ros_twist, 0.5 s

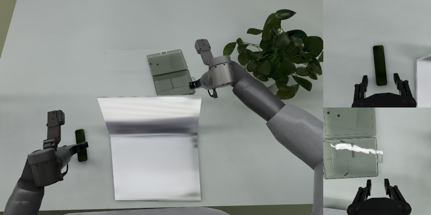R 527 -151 104, 31 7 -95, 22 -97 0, 31. L 295 295 80, 38 9 -92, 22 -98 -1, 60. Camera 147 3 858, 36 -2 -93, 0 -100 2

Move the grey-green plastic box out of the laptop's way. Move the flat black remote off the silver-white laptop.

right_twist: {linear: {x: 0.006, y: 0.003, z: -0.027}, angular: {x: 0.00, y: 0.00, z: 0.00}}
right_gripper: {position: 0.030}
left_twist: {linear: {x: 0.007, y: -0.001, z: -0.034}, angular: {x: 0.00, y: 0.02, z: 0.02}}
left_gripper: {position: 0.060}
